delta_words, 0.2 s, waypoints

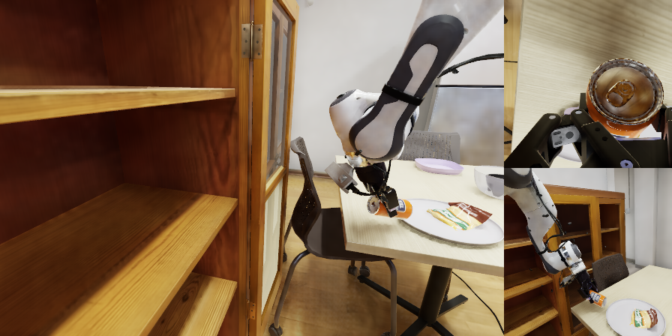R 380 322 622, 48 88 4, -5 -2 100, 58. Camera 385, 0 31 95, 100 0 0

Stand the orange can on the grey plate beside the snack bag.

R right 10 up 25 near 7 tipnear 2 tipleft 15 close 40
